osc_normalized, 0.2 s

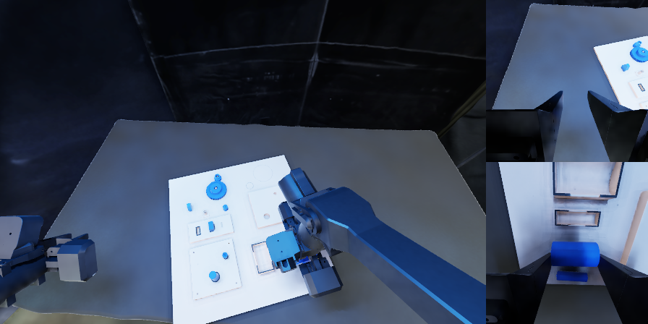R 287 -127 39, 0 0 -100, 95 30 0, 53. L 259 338 154, 67 2 -75, 4 -100 0, 31. Camera 173 -18 561, 57 7 -82, 6 -100 -4

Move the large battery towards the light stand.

[0.001, 0.015, 0.042, 0.000, 0.000, 0.000, 0.72, 0.000, 0.000, 0.000, 0.000, 0.000, 0.000, 0.26]
